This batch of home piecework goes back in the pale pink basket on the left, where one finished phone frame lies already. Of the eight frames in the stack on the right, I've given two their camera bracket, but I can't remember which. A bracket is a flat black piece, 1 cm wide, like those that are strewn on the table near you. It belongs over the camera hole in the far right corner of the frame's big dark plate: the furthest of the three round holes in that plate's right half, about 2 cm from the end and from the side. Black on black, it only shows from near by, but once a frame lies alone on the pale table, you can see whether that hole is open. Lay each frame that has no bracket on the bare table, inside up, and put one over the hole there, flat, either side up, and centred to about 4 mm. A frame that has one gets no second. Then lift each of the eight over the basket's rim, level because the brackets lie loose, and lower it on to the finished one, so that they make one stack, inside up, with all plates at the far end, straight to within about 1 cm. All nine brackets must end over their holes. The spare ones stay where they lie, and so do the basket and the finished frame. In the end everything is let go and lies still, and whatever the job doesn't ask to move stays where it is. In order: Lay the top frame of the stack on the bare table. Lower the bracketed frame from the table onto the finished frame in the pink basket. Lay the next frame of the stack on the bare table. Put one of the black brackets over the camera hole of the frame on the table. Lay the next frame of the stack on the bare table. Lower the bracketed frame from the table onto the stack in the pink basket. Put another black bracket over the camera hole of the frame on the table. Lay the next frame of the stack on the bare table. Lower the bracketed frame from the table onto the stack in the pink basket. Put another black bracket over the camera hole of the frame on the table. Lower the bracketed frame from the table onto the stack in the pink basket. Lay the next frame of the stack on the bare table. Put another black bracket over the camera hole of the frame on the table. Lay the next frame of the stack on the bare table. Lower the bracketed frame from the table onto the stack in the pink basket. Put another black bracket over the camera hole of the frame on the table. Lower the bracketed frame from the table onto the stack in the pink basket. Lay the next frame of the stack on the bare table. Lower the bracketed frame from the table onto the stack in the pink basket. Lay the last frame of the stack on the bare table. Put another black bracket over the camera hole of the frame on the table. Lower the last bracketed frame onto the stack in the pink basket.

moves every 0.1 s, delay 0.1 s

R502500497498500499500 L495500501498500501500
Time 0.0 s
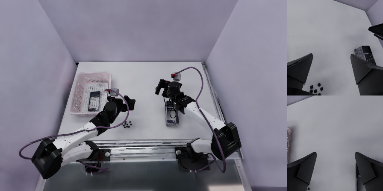C559 R533697381481547586594535502092 L477695360539524589585454475091

R503501495495499498500 L490501503496499503500
R510506484485498494500 L469502509488498508500
R515507474476497491500 L450498516481497513500
R522511465468496487500 L432493522474497517500
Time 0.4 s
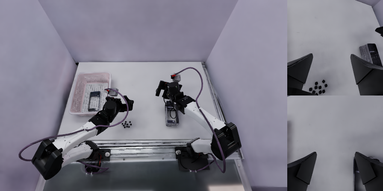C559 R534700378482555582595531500092 L472699362535534588588457482091

R528520458461496484500 L426492521469499520500
R531534449456495481500 L424507515463502523500
R534542442452494480500 L423520508457504525500
R530539447458494483500 L425522503457504524500
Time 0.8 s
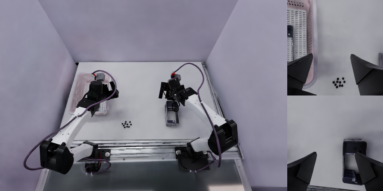C559 R541706369489580559598517495092 L446695374517560579596470502091

R525533455466495487500 L427516502459504523500
R517522470479497492500 L444509497468505518500
R509514483488498496500 L459505493476505514500
R505507492495499499500 L478501487485504509500
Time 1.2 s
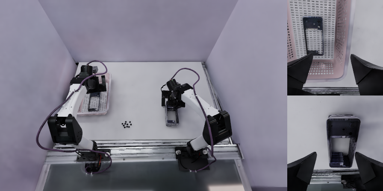C559 R547717358499595531600502496092 L427700381504584554599489510091

R504505495496499499500 L488496488492503506500
R505505496496500499500 L492493493496502504500
R504503497497500499500 L493492498499501503500
R504503497 L494491501
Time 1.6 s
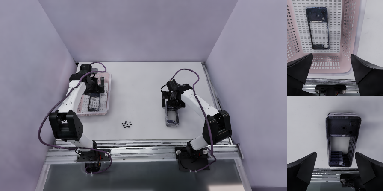C559 R547718357499596529600502497092 L423703377501591542600496506091

R504502497 L494491502
R504502497 L494492502
R503502497 L496495501
R501501498 L498499500
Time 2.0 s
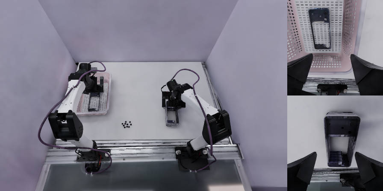C559 R548718356500596528600501497092 L422701378500590543600497506091

hold
hold
hold
hold
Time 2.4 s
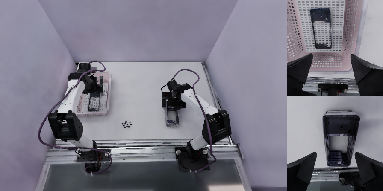C559 R548719356500596526600501497092 L422700377499591542600498506091

hold
R505501500
R510503500501501500500
R510508500
R507513500
R501510503
R498506505504500502500
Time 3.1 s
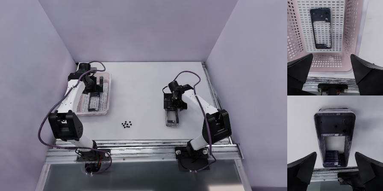C559 R551722354502597523600499496092 L422701377499591542600498506091

R498502507504500502500
R498500506504500502500
R499499505503500501500
R499499504503500501500
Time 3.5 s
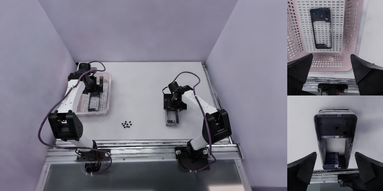C559 R551723355501597524600500496092 L422701377499591542600498506091

R499499504
R499499504
R500501503
R500502502
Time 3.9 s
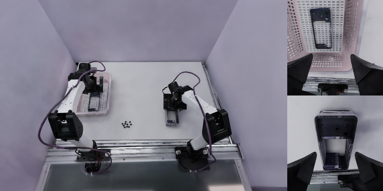C559 R551723355501597525600500496092 L422701377499591542600498506091

R500506501
R500508502
R500508502
R499506503
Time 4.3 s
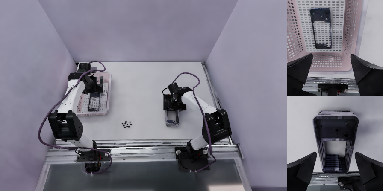C559 R551726355501597525600500496092 L422701377499591542600498506091

R499503503
R499501503
hold
hold
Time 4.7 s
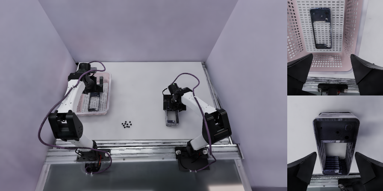C559 R551727356500596527600501496092 L422701377499591542600498506091

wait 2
R500501500500500500493
R501501499500500500492
R501501499500500500494
hold
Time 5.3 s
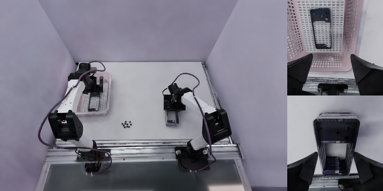C559 R551727356500596527600501496085 L422701377499591542600498506091

hold
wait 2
R500499501500500500494
R499499500500500500494
R499499500500500500495
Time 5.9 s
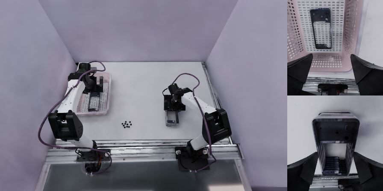C559 R551727356500596527600501496082 L422700378499591542600498506091

hold
hold
hold
R499499501500500500486
R500499500500501500486
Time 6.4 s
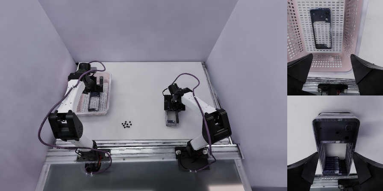C559 R551727356500596527600501496081 L422700378499591542600498506091

R499499500500500500487
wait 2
R500496501
R500492500
R500481500
R500470501
R494469503
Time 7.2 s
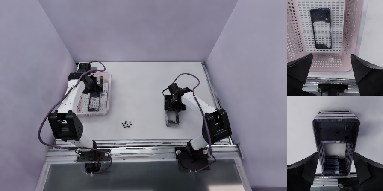C559 R551726355501597526600500496080 L422700378499591542600498506091

R489473504
R469483505
R450490509
R429496516
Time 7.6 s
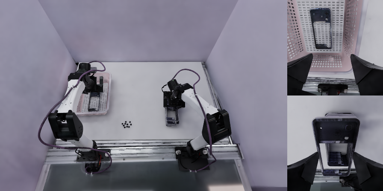C559 R546718358499596527600502497080 L422700378499591542600498506091

R421500520499502499490
R419500522499503499490
R420498523500503499490
R421502522501503498490
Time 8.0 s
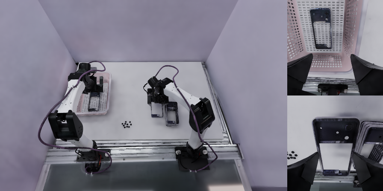C559 R520718364496597526600503502080 L422700378499591542600498506091

R422508520500502497490
R430525516500502496490
R437540514499502496490
R462547507499503495490
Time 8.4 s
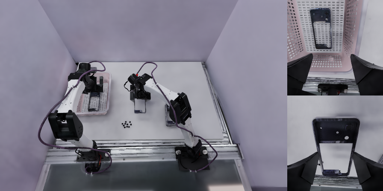C559 R492722371494596527600505504080 L422700378499591542600498506091

R479544505499503495490
R495527503501503496490
R497511506503503499490
R497502508504502500490
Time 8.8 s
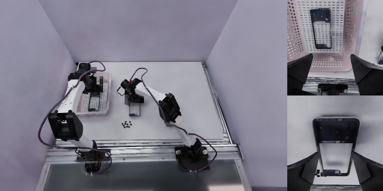C559 R485735371499598522600501504080 L422700378499591542600498506091

R498502506504502500490
R500502505503502499490
R500502504503502499490
R501502504503501499490
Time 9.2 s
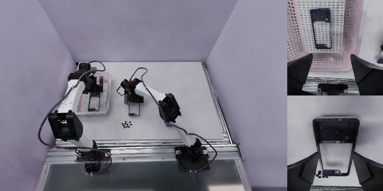C559 R484735372497597524600502503080 L422700378499591542600498506091

R501502503503501499490
R501502503
R502502501
hold
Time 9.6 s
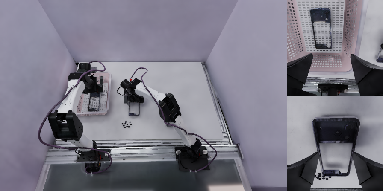C559 R484735373498597526600502502080 L422700378499591542600498506091

hold
R500498499
R499497499
R499497499
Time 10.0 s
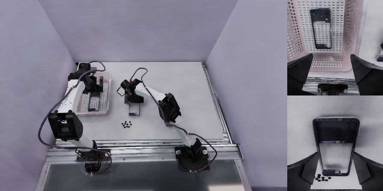C559 R484736373499597526600501501080 L422700378499591542600498506091

R499497499
R499497499
R499499499
R499501498
R499507498
R499512498
R499511500
R497507502
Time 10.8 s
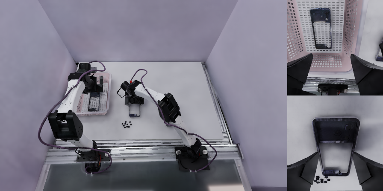C559 R485740372500597525600499502080 L422700378499591542600498506091

R497501503
R497500503
R497500502
R498500502
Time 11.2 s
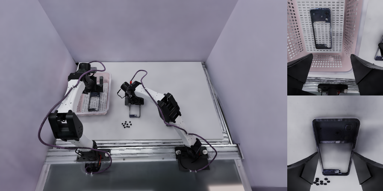C559 R485741372500597525600500502080 L422700378499591542600498506091

R498500502
R498500502
R498500502501500501514
R498500502501500501512
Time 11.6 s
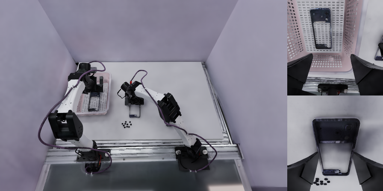C559 R485741372499597526600500502080 L422700378499591542600498506091

R498500502501500501511
hold
R502499499
R502499498
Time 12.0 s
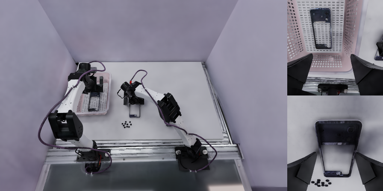C559 R484741373498596527600502502091 L422700378499591542600498506091

R502499498
R502499498
R502499498
R502493498
R502488499
R501466499
R499444501
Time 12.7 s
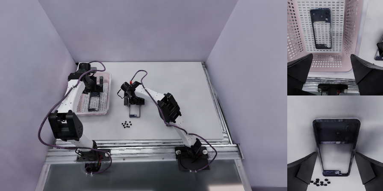C559 R485741372499597526600500502091 L422700378499591542600498506091

R499433503 L505500500
R504439500 L510500499
R529467489497500497500 L532500498
R548488483496500495500 L553500496
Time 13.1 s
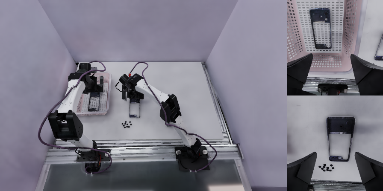C559 R483721374494595530600505502091 L423701378499591542600498505091

R571501478496501495500 L574500494498499499500
R578495486 L582500493496497499500
R578491495505502505500 L582501493493495500500
R576491498506502507500 L581498495491494500500
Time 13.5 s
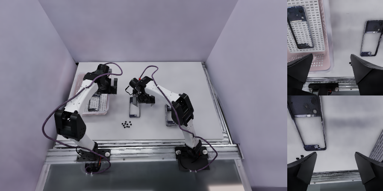C559 R506721363505597522600495499091 L447702376503592540600498498091

R573497496505501506500 L579506494490494500500
R573502493503499505500 L577518492489494501500
R570505491501498504500 L564539489489494501500
R568506490501498503500 L552554490490494502500
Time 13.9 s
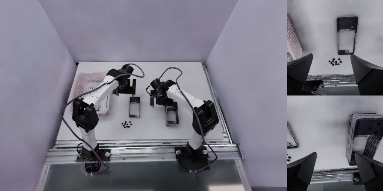C559 R530719359504597526600498494091 L472706376505594532600496496091

R549510494501497503500 L529560494494494501500
R533515497500495503500 L515562501499494500500
R512518503500494503500 L504552503501495499500
R501520506499494503500 L504540507503496498500
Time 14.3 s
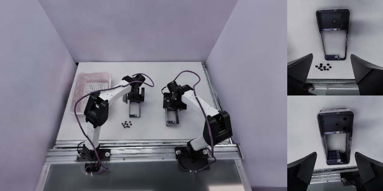C559 R551720354504596527600498491091 L485727371501598521600500498091

R496515507500496503500 L506521510504497498500
R495511507500497503500 L505508510504497498500
R496509506499498503500 L503502507503497499500
R496508505499498503500 L500500504502498500500
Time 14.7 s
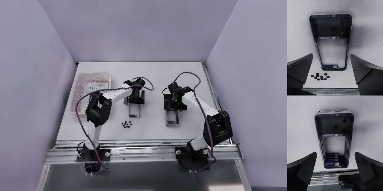C559 R551723355503596528600499493091 L486735373502597523600498499091

R497508504499498502500
R497508504498498502500 L498501500
R498507503498498502500 L498501499
R499506502 L497501499
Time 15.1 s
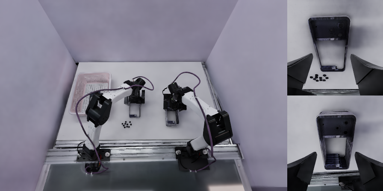C559 R551724355502596528600500495091 L486735373503597524600497500091

R499503501 L497500500
L498500500
hold
hold
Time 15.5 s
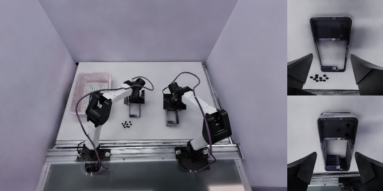C559 R550725356500596527600501496091 L486735373502597524600498501091

hold
R502500499 L499501501
R503500499 L499503502500499500500
R503500499 L499508502
R503500499 L499513501
R502499499 L499514501
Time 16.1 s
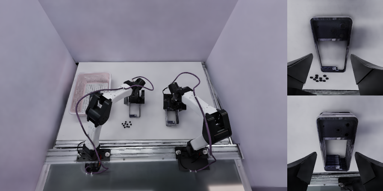C559 R551725356500596527600501496091 L486735374501597524600498501091

L500513501
L501508503
L501504504
R501500499 L501502503
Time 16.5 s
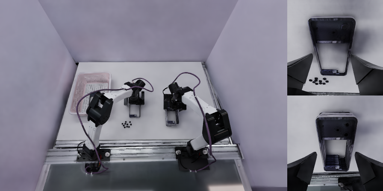C559 R551725356500596526600501496091 L485739373501597523600499502091

R501502499 L500502502
R500507500 L500502502
R500510501 L500502502
R499509503 L500502502
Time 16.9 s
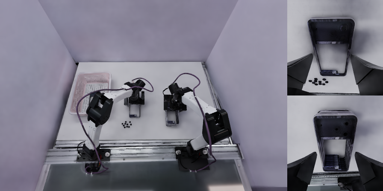C559 R551726355501597525600501496091 L486739373501597524600499502091

R498508504 L499502501
R498504505
R498503504
R499502503
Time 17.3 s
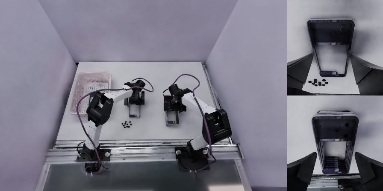C559 R551728355500597526600501496091 L486740374501597524600498502091

R499502503
R499501503
R499501503
R499501502
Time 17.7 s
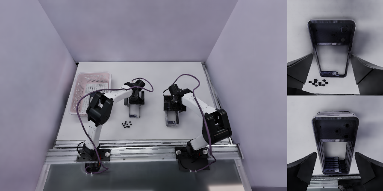C559 R551728355500596526600501496091 L485740374501597524600498502091

R499501502
hold
hold
hold
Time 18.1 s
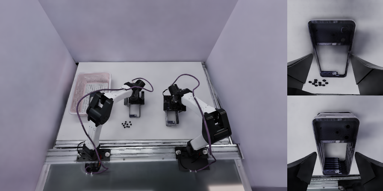C559 R551729355500596526600501496091 L485740374501597524600498502091

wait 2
R500499501500499500493 L500499500500500500493
R500499501500499500493 L500499500500500500493
R500499501500499500494 L501499500500500500495
hold
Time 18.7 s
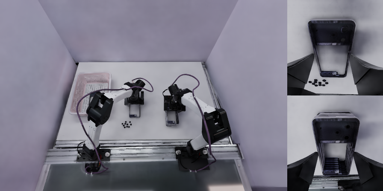C559 R551729355500596526600501496085 L485740374501597524600498502085

hold
hold
R499499501500500500494 L501499500500500500493
R499499501501500500494 L501499500500500500494
R499499501501500500495 L500500500500500500495
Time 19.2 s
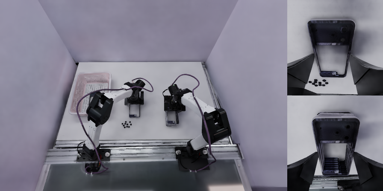C559 R551729355500597526600501496082 L485740374501597524600498502082

R499498501
hold
hold
R499498501501500500486 L500499500500500500486
R500498501501500500486 L500500500500500500486
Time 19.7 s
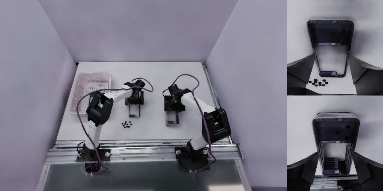C559 R551729355500597526600501497081 L485740374501597524600498502081

R500498501501500500487 L500499500500500500487
R499498501
R500498501
R500495501 L500495500
R500492501 L500490500
R500481501 L498470501
R500471500 L496450501
R496471499 L479427505
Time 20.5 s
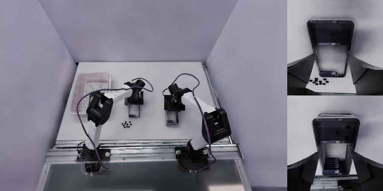C559 R551728356500596527600501497080 L485739373500597523600499502080

R492476497 L460412508
R472488499497500499490 L432409508501499499490
R452496503496501499490 L416410508
R432501510496501498490 L410433504500502499490
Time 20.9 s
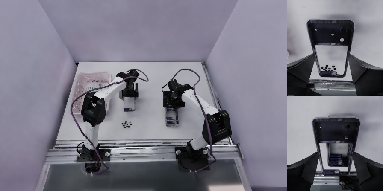C559 R548719358498595530600503497080 L477722378499597524600500506080

R423505514496502498490 L411456501499504500490
R423505515496503497490 L415477500498506500490
R423504516497504497490 L418487502499507499490
R425507516497504497490 L418500504500507498490
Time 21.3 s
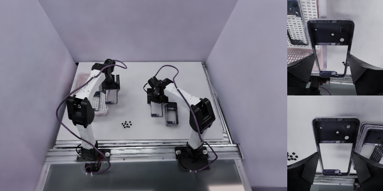C559 R519719365495596528600504503080 L443706383497597524599500513080

R426512515497503496490 L419509504501507498490
R433527512497503495490 L428528506502508498490
R440540510496503494490 L438542511504508498490
R464547503496503493490 L463553513505509498490
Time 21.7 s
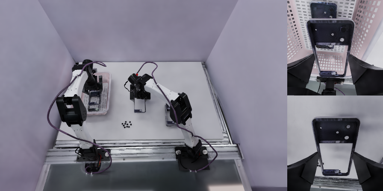C559 R491721372492595529600507504080 L415712382496598519599501516080

R483547500496503493490 L482558515506509498490
R501533496497503494490 L497547516506508498490
R504517498500503496490 L504532516507507498490
R504510500501503497490 L504513517507506498490
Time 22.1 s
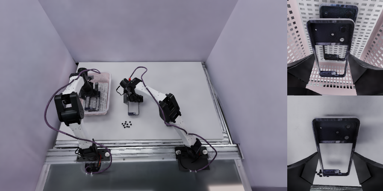C559 R483733372496597525600503504080 L407727381497598518599501513080

R506510499500502497490 L505504515507505498490
R507510498499502496490 L505502511505504498490
R507510498499502496490 L506502508504504498490
R507509497499502496490 L506502506503504497490
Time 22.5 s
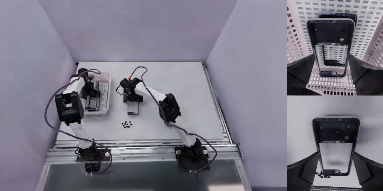C559 R482733373495596527600504503080 L406730384497598522599501511080

R507509497499501496490 L506502504502504497490
R507508497499501497490 L505503503501503498490
R504506498 L504503501
R502503499 L502502500
